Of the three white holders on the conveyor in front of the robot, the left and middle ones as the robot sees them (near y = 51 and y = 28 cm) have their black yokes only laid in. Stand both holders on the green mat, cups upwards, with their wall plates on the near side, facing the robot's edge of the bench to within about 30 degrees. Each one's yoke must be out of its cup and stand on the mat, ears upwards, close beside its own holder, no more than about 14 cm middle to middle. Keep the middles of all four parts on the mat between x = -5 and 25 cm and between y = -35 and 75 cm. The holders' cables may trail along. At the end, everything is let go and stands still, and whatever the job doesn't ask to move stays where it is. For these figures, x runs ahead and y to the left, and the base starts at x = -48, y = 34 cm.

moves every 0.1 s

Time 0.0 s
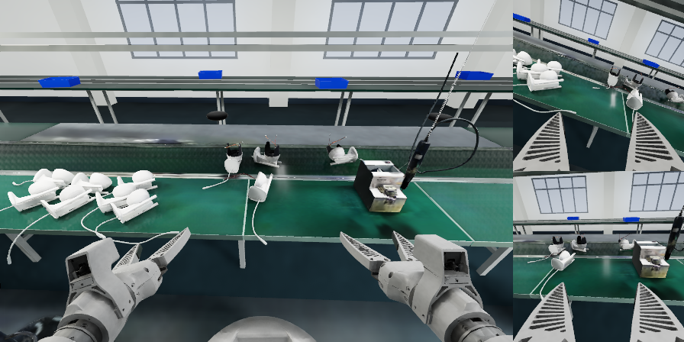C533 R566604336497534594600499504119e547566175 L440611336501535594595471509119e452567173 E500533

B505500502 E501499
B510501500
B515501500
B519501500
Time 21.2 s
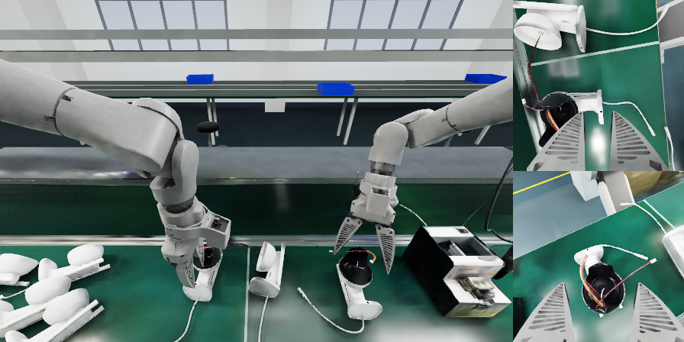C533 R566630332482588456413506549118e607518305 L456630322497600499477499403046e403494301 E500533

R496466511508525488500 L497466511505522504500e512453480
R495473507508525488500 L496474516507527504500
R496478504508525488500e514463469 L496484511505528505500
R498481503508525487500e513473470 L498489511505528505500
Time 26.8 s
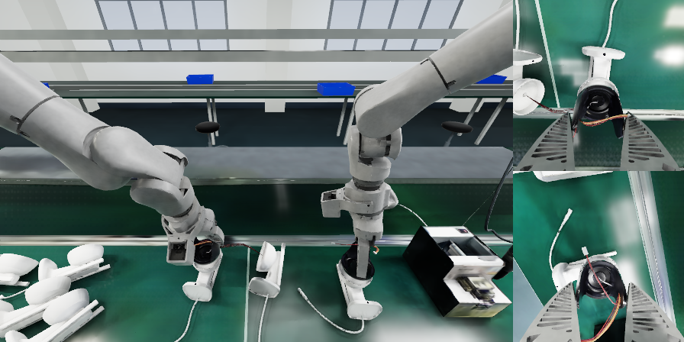C533 R566629336517598494530501595092e598494304 L459629349498594535400498500092e411482299 E500533

R501481502 L501482500
R501489501 L500490499
R501495500 L500496499
R501497499 L500499498
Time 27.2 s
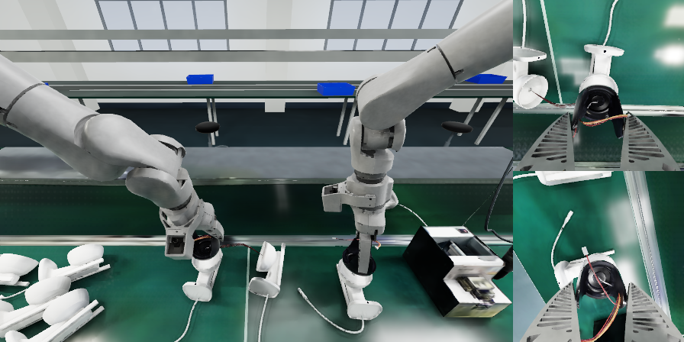C533 R566625336517598495530500595092e599492303 L459625349499594535400499500092e409480296 E500533

R501497499 L500500498
R501498499 L500500498
R501498499
hold
hold
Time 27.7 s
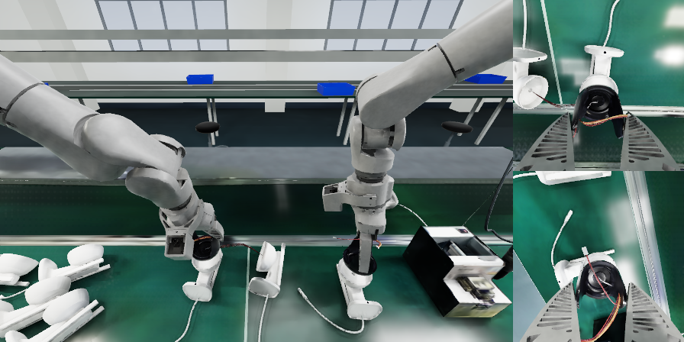C533 R566625336517598495530500595092e599492302 L459625349499594535400499500092e409480296 E500533

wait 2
R508500496500502500490 L493499498500494500490
R516500492500504500490 L486498497500489500490
R532501487501508500490 L470498496500479500490
R544502484501510500490 L457499493500471500490e474516489
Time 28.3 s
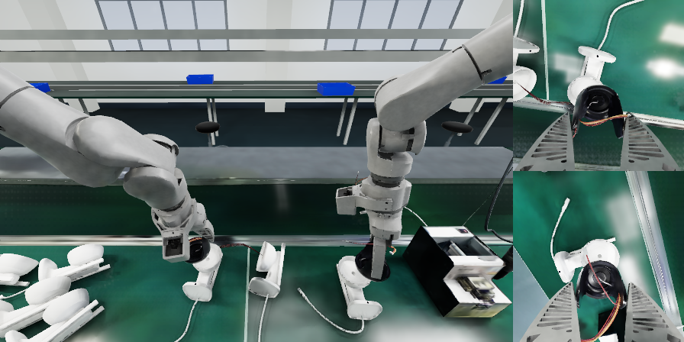C533 R576626332517598493538500593092e605492297 L449625347490594533402497478092e405482294 E500533

R549507492501513501490 L449506492501471500490e468522486
R549512501501515502490 L446515489500474499490
R534529506501511502490 L460531493501482499490
R517543507501506502490e516542500 L475542501502490499490
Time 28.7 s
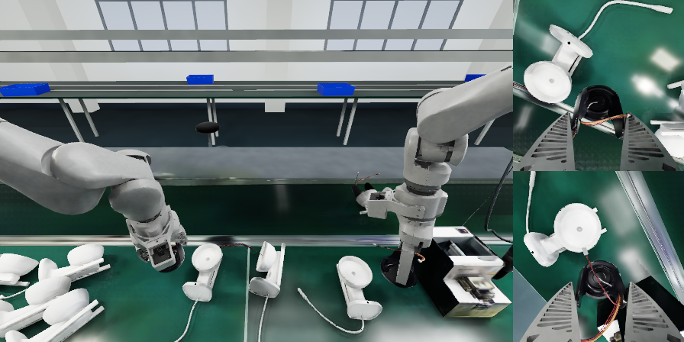C533 R595632335515599492551499586092e617498292 L432633345481594529414498449092e398491294 E500533

R508545500e512544505 L487547498500495500490e496539519
R505540492 L495542498e497539518
R502525495 L498529495
R500514499 L498517495
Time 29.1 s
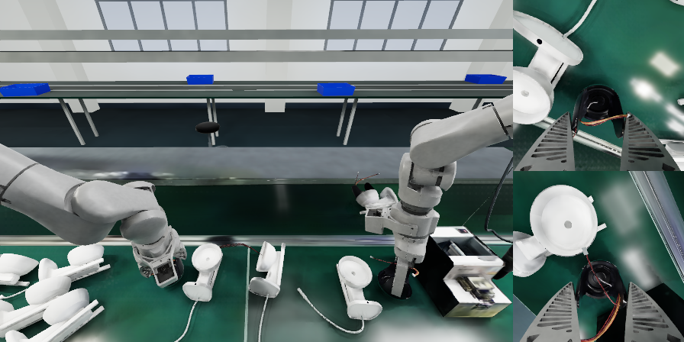C533 R597645334514599490553501585092e619509294 L429647344479594528415497447092e397503300 E500533

R499506501 L500505502
R499503502e502507500 L500501504e496504497
R499502503e502506500 L500500504e495503496
R502502498
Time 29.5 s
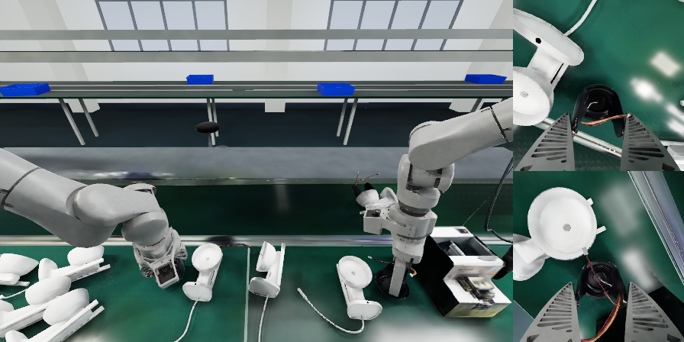C533 R596646335514599491553500585092e620511294 L430647344480594528415498447092e397505300 E500533

R502501499
R502501500 L500500502
hold
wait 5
R500500500500500500524 L499500500500500500524
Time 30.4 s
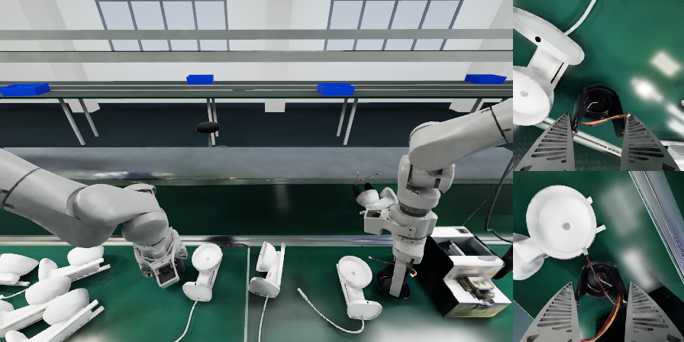C533 R596646334514599491553500585093e620511294 L430647344480594528415498447093e397505300 E500533

R500500500500500500524 L499499500500500500524
R500500500500500500520 L500499500500500500520
R500499500 Le492506493
R499495500 L501496498e490505490
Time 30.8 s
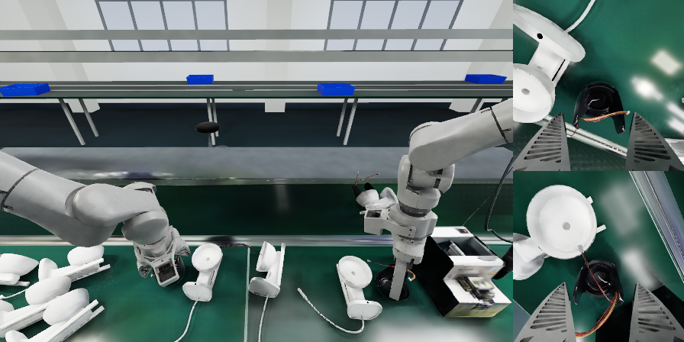C533 R596646334514599491553500585113e620510294 L429647345479594529415498447114e395505299 E500533

R498491501 L501494494
R496478502 L505480493
R494466503 L508468491
R493458506 L510460491
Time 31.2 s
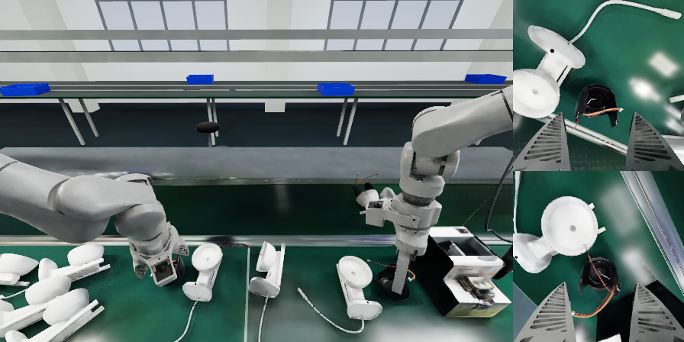C533 R595637335514599490553501585113e620506292 L431638341479594528416497447114e393502294 E500533

R492455507 L510457490
R494464506 L509465494
R496475505 L507475497
R497487502 L503488498
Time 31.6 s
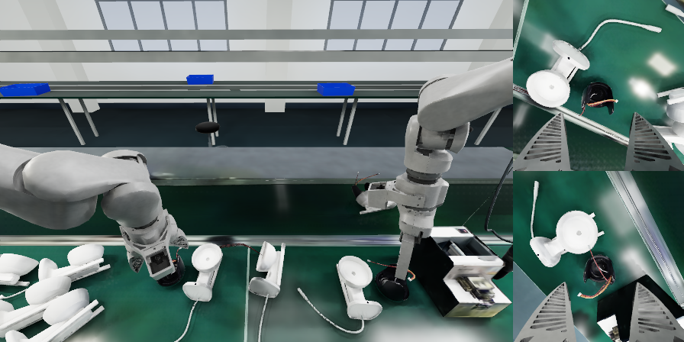C533 R594625336514599491553501585113e619500290 L434627338480594528416498447114e390497288 E500533

R498494501 L501495500
R498498500
R498498500
R498498500
R498499500
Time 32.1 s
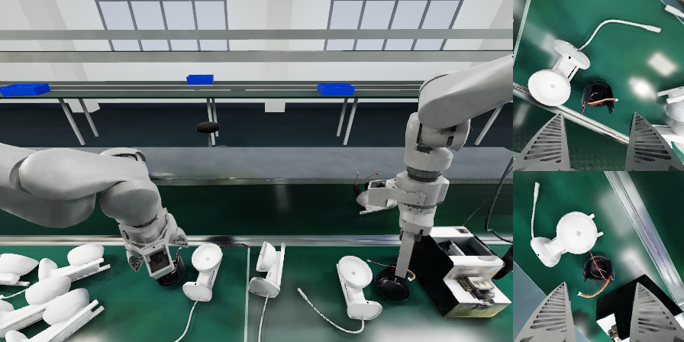C533 R593624337514599491553500585113e619499290 L434626338480594528416498447114e390496287 E500533

hold
hold
hold
hold
